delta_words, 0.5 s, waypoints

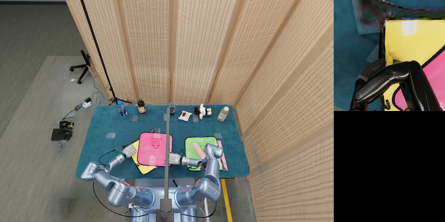R 66 1389 438, -1 100 0, -100 -1 6, 76, tips -34 87 122, -44 149 134, -48 85 91, -60 85 75, -70 83 58. L -287 1404 501, 0 100 0, 81 0 58, 8, tips 26 98 106, 50 109 129, 49 82 88, 57 80 67, 73 82 57. Camera 1418, 1 83 55, 100 -1 0

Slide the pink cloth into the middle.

R down 8 near 1 tipaway 0 open 8t500500500i500500500 L close 8t500500500i500500500
